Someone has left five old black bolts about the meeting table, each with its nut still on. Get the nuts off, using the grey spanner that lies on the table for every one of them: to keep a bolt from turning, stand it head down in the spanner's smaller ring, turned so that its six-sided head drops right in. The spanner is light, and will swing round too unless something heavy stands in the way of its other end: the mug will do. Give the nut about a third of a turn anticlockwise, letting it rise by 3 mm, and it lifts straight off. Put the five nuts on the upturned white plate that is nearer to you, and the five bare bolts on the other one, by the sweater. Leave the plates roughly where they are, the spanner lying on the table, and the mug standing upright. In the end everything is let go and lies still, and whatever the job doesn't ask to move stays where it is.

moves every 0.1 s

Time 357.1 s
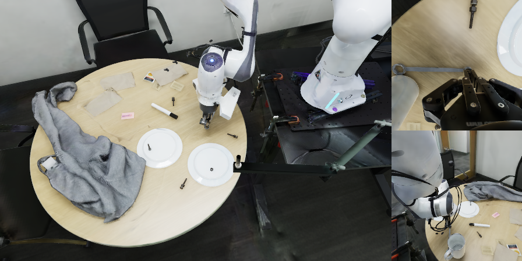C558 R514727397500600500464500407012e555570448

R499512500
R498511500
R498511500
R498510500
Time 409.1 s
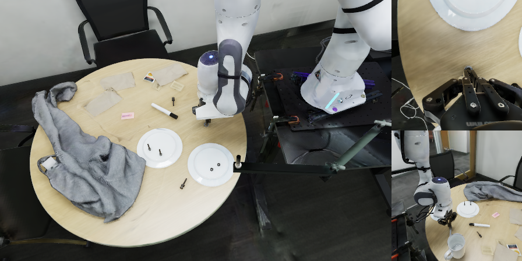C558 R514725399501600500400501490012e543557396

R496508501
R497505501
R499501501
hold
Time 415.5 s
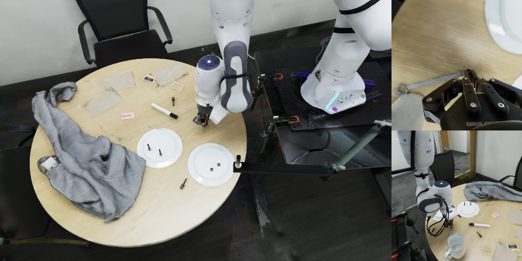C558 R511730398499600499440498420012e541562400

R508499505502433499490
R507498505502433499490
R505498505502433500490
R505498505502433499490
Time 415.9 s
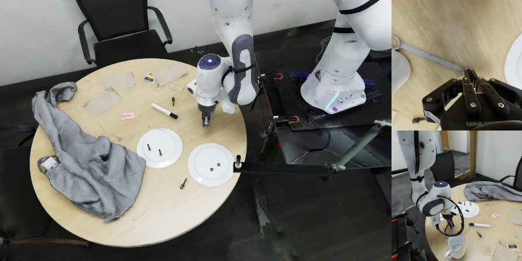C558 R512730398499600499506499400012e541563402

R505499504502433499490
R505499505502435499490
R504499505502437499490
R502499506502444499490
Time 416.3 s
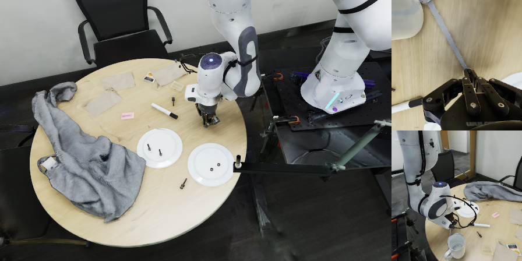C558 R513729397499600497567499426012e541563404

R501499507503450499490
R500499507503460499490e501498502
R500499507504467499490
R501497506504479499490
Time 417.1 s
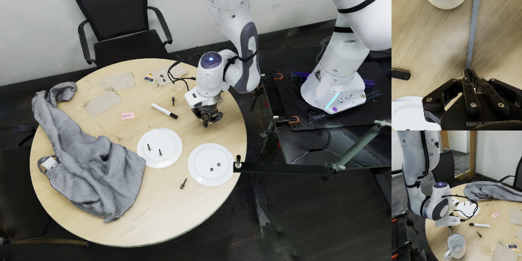C558 R512729398499600497594500465012e541563407

R504482505503500498490
R504478505503500498490
R504474505503500498490
R505469505503500498490
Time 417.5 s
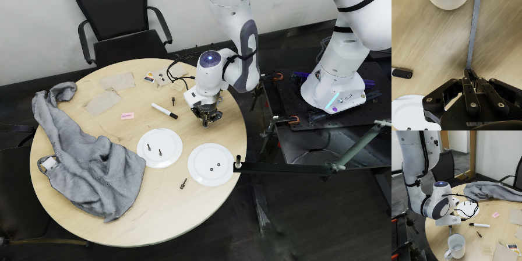C558 R512728398499600497594500465012e542561408

R507467504503500498490
R508462504503500499490
R509458504503500499490
R508462489504498498490
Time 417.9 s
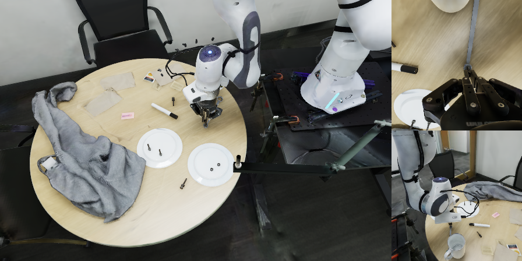C558 R511722398498600497594500465012e545556410

R507467475504496498490
R507474476504496498490e515474488
R507481469504496498490e511481482
R506485466504497498490
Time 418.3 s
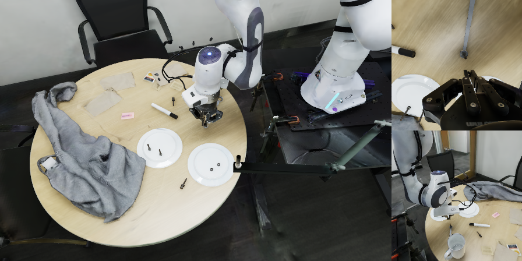C558 R511717389499600496596500471012e547552408

R504487462504497498490
R501488458504496499490
R498489457505496499490
R497489458505496500490
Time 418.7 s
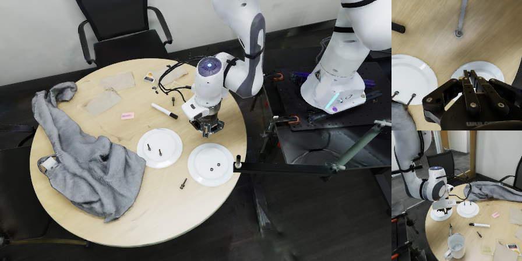C558 R511717375500600496597499477012e546552402

R496491457505496500490
R496492457505497500490
R496494457505497499490
R496504461505498499490
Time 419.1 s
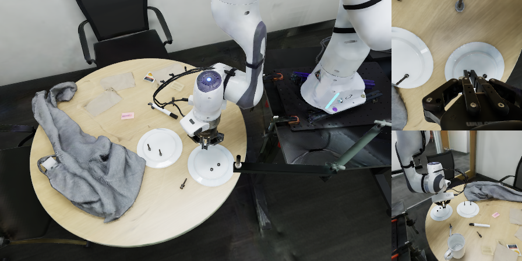C558 R510715361500600497599500483012e546553395

R497513467504498499490
R498520474504499499490
R499521480504500499490
R499515489504501499490
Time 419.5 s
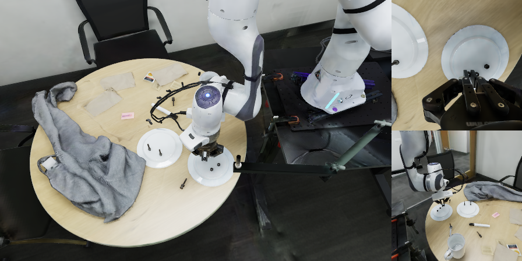C558 R510720351500600496599499487012e544557390

R498514496504502500490
R497512501504503500490
R497511503504503500490
R497510502504502500490
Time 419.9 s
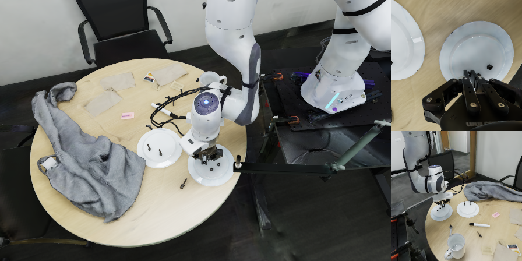C558 R510724351501600497599499487012e542561388

R498509502504502501490e501505482
R498508501504502501490e502504481
R498507500503502501490
R498507498502502501490
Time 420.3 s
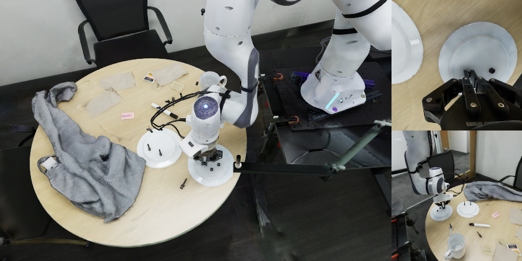C558 R510728351501600499599498488012e541564386

R497504499502503501490
R497501500502503501490
R497499500501503501490
R497497499501503501490
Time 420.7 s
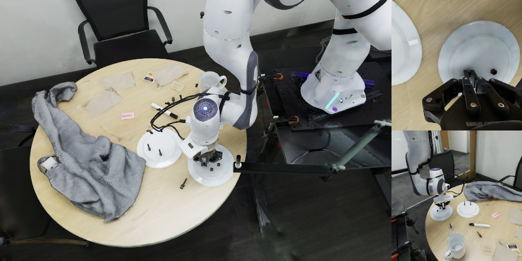C558 R510729351502600499599498488012e541565386

R498496499501503501490
R498496500501503501490
R499496500502502501490
R499496500
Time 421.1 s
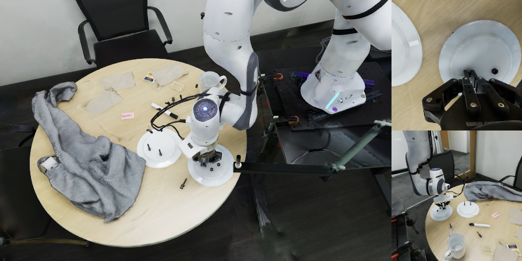C558 R509729351501600499599499486012e541565385

R500496500
R500496500
R500496502
R500497503
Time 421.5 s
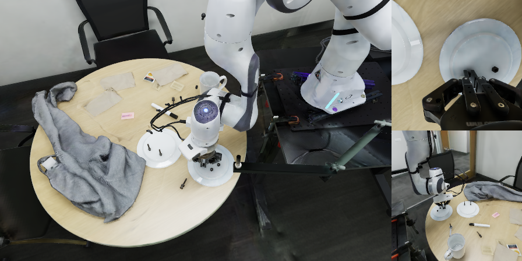C558 R509729350500600500599500485012e542565383

R501498503
R503499502
R504499502
R504499502
R503499501
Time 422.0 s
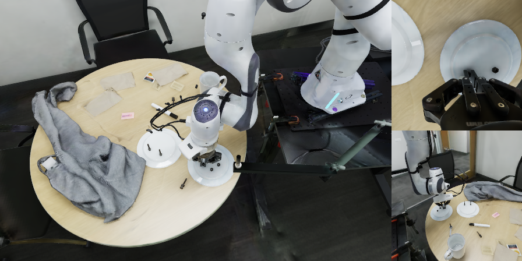C558 R509729351500600500599500485012e542564383

R502499501
hold
hold
hold
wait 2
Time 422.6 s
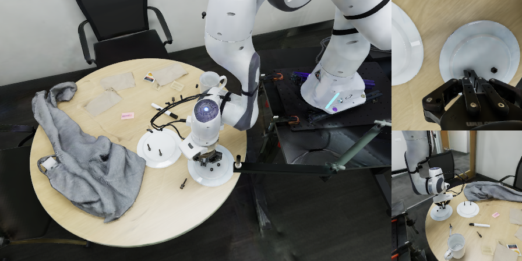C558 R509728351500600500599500485012e542564383

R500500501500500500514
R500500500500500500514
R500500500500500500513
hold
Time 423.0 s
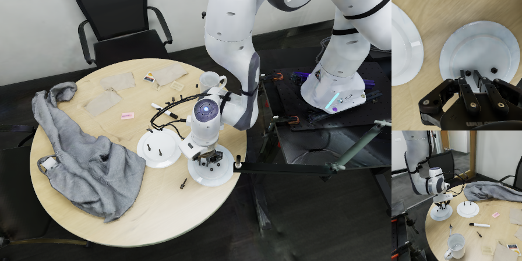C558 R509728351500600500599500485025e542564383

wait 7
R500491500
R500483500
R501468514500500500515
R502456528500500500515
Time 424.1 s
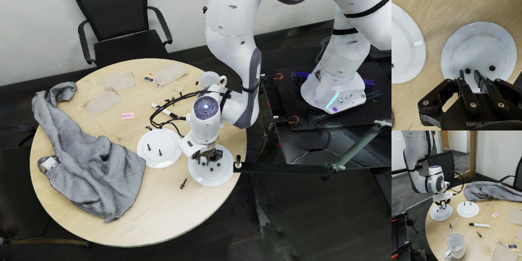C558 R509724352500600500599500484033e543560386

R504462542500499500512
R506472550
R508484551
R508493549
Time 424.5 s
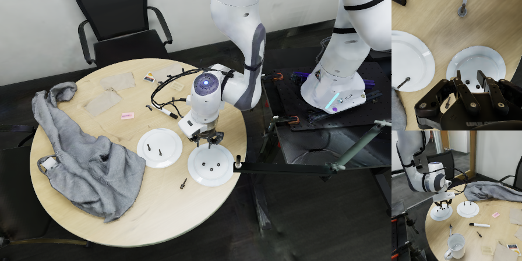C558 R509716366501600501599499483041e547552395

R506497547
R504499546498498501500
R502499545497498502500
R502499545497498502500
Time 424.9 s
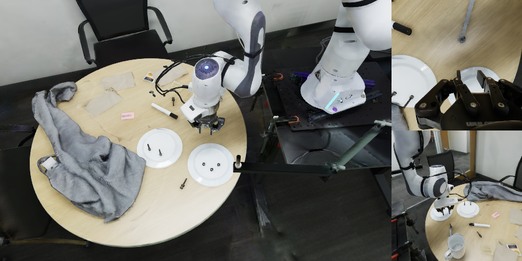C558 R511716382502600503599498483041e548550403

R501498544497498502500
R500498529497498502500
R499504524497498503500
R498509519497497503500
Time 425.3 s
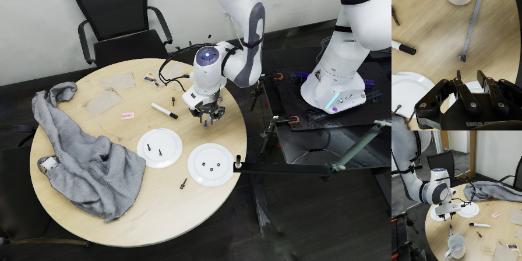C558 R512716393502600502598498483041e548550409

R498512518498497503500
R498515516497497502500
R497514510497498502500
R496517504497498502500
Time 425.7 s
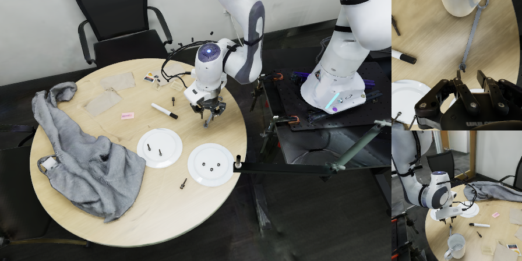C558 R514717399503600503599498483041e548551411

R494518499497498502500
R492520497497497503500
R491520497497497503500
R490521497498498503500
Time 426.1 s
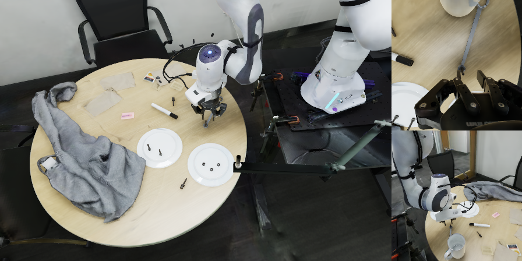C558 R515720399503600502599498483041e547553411

R490521497498498503500
R489520497498498503500
R489517497498499503500
R490514497498499503500
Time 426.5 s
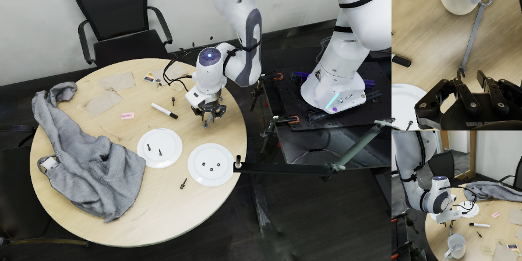C558 R514723399503600502599498484041e545556409

R490511497498499503500
R490509497498499503500
R490509497498499503500
R491509497498499502500
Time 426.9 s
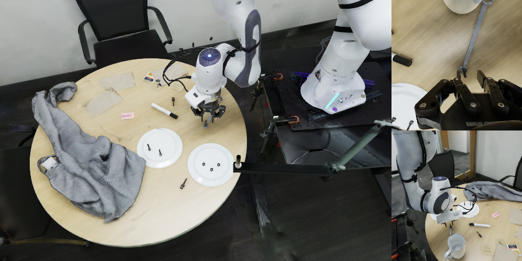C558 R513723399502600501599499485041e544557409

R493509498
R495507498
R497504499
hold
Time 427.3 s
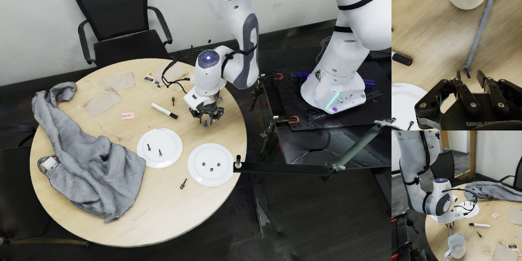C558 R512726398501600500599499486041e543559409

hold
R500498500
R501497500
R501497500
R501497500
R501497500
R501497500
R501497500
R501497500
R501497500
R501498500
R502498500
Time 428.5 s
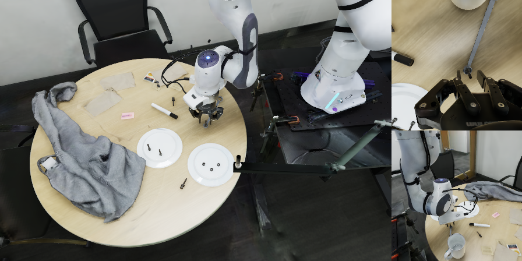C558 R511726398500600500599500485041e543559409

R502499499
R503499499
R503499500
R502499500
hold
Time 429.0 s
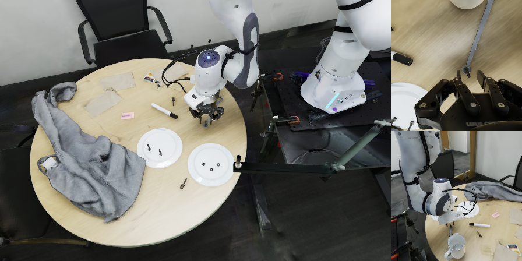C558 R512725398501600500599499485041e543559410

hold
hold
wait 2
R500501501500500500460
R500501501500500500460
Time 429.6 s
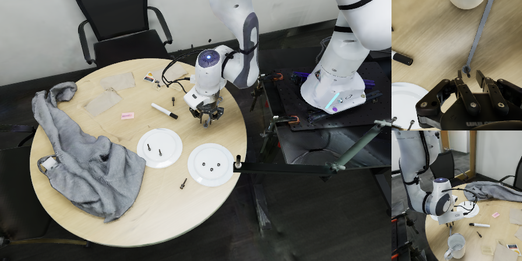C558 R512725398500600500599499485032e543559410

R500501501500500500464
R500501501500500500474
R500501501500500500484
R500501500500500500493
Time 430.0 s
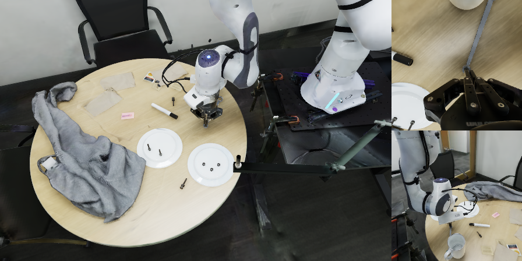C558 R512725398500600500599499485007e543559410

R500501500500500500494
R500501500500500500494
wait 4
R502498500
R505495500
R504477500
R503459500
R502460501
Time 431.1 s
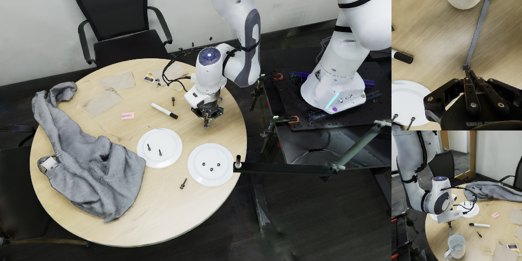C558 R512721397501600499599499485007e545556411

R502468504
R504480504
R505491501
R504496499
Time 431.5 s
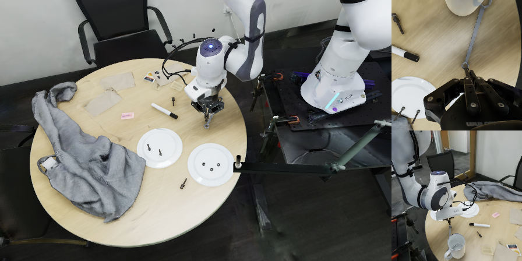C558 R513716398500600499599500484007e549550413

R502497499
R500497500
R499497501
R499497501
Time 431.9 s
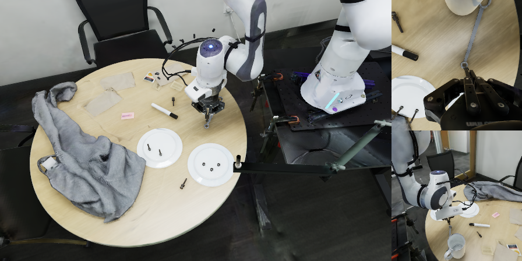C558 R513715398500600500599500486007e550550414

hold
hold
hold
hold
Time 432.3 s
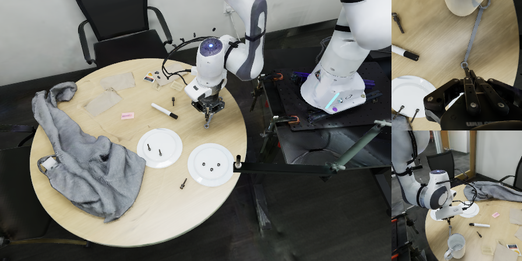C558 R513715398500600500599500485007e550549414

hold
hold
R494500498500503500494
R488498496500506500494
R474498492500512500494
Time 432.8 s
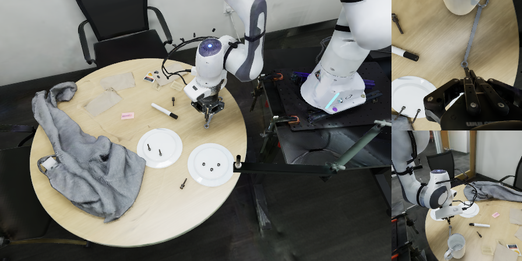C558 R512714397501600499598499481007e550549414

R461499489501517501494
R464500491501515501494
R460503489501518501494
R457505487500520500494
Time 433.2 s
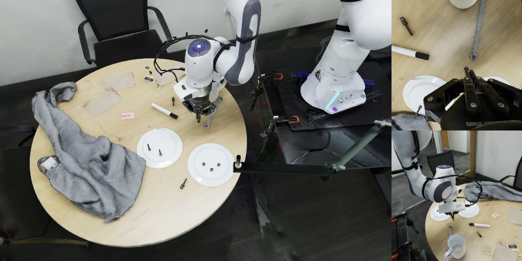C558 R503712395501600500594499467007e550549413

R463508489500517500494
R458510487500519500494
R455512486500522500494
R461513488500518500494
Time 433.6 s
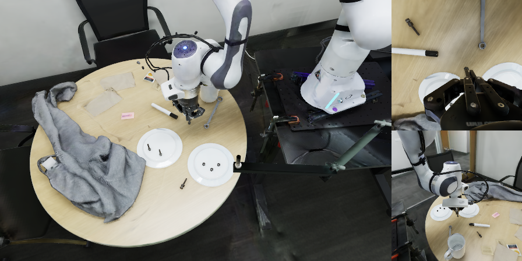C558 R493711391501600500587499451007e549551413

R457514486500519501494
R454514484500521500494
R461514487500518500494
R457513485500519500494
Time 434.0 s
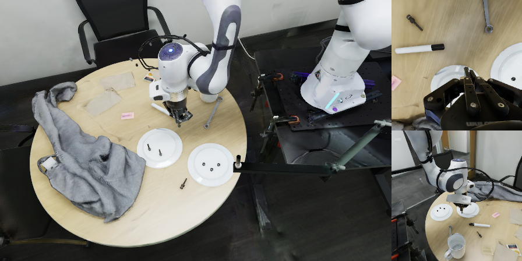C558 R483711388501600499577499437007e546554411

R453514484501522500494
R460514487501518500494
R456514486501519500494
R453515485501521500494
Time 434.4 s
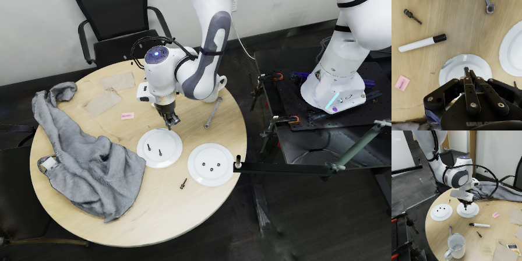C558 R473711384501600499565499424007e544558408

R459515488501518500494
R458516488501518501494
R461517489501518500494
R462517491502517500494
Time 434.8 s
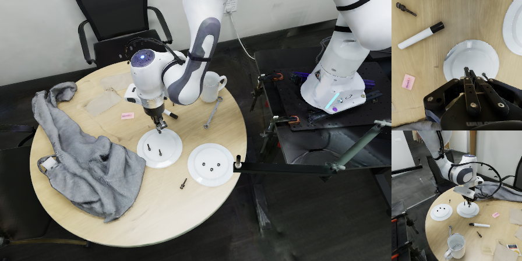C558 R464711380501600498552498414007e541562406

R467517494502514500494
R475522497502510501494
R482526500502507501494
R487528502503505500494
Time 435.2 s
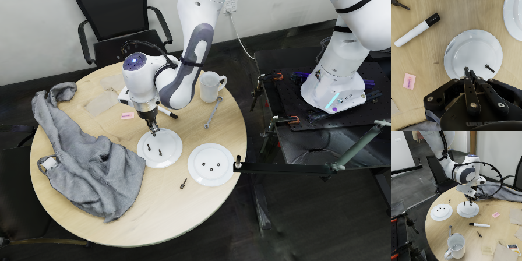C558 R460713378501600498545497411007e539567404

R488527503503504500494
R488525502503503501494
R489523502503503501494
R489522503503503501494
